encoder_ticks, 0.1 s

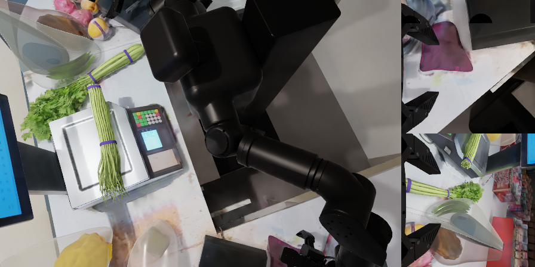R joints 25 -21 -75 -153 0 74 97, 266 -444 261, 74 34 -58, 40 -92 -3, 108. L joints 125 40 56 -86 21 -27 -36, -147 665 53, 0 0 -100, -68 -73 0, 105. Camera 118 331 1054, -8 -22 -97, -94 34 0
2335,1810,1191,308,2043,2895,3148,108,3473,2502,2687,1072,2289,1741,1644,105

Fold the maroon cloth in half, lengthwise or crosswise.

2335,1810,1191,308,2043,2895,3148,108,3471,2506,2682,1060,2281,1753,1656,63
